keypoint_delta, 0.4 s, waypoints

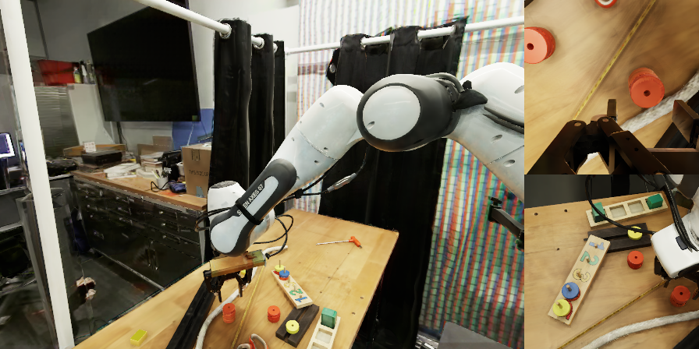R -107 524 634, 0 100 1, -94 1 -33, 52. Camera 597, -1 24 97, 100 3 0

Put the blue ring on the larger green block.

R623478619499502477492494473
